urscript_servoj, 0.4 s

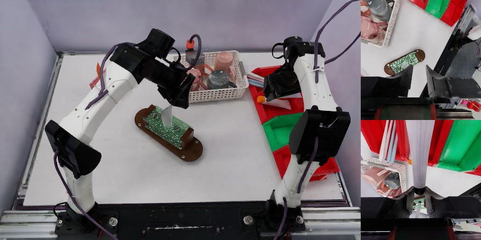R joints -5 110 108 -76 3 70, 396 -318 171, 19 -7 -98, -95 -25 -17, 27. L joints -37 110 124 -70 27 11, 304 -11 272, 12 -66 -74, -85 -45 26, 41. Camera -173 2 946, 52 -1 -86, -1 -100 0
servoj([-0.0943, 1.9240, 1.8802, -1.3281, 0.0552, 1.2245]) # right
rq_move(179) # right
servoj([-0.6415, 1.9247, 2.1609, -1.2176, 0.4759, 0.1967]) # left
rq_move(142) # left

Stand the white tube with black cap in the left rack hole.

servoj([-0.0267, 1.7571, 1.6662, -1.0434, 0.1049, 0.9053]) # right
rq_move(255) # right
servoj([-0.6313, 2.0242, 2.1663, -1.1730, 0.8440, 0.2034]) # left
rq_move(140) # left
